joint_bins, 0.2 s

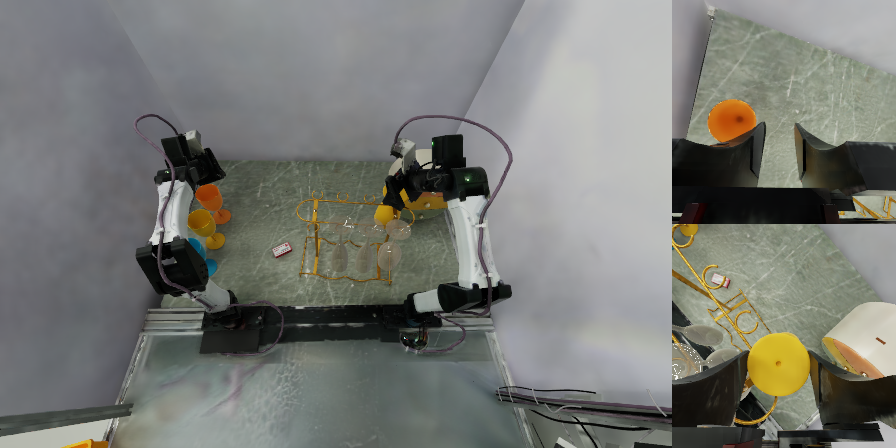R joints 7 79 105 -74 -31 -33, 283 -200 360, 51 58 -63, 77 -64 4, 75. L joints 13 90 86 -34 11 -10, 431 369 259, 80 -2 -60, 18 -95 27, 37. Camera -193 1 961, 52 -4 -85, -2 -100 4

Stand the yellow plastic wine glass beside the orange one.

130 139 139 127 134 135 175 129 117 117 138 150 95 134
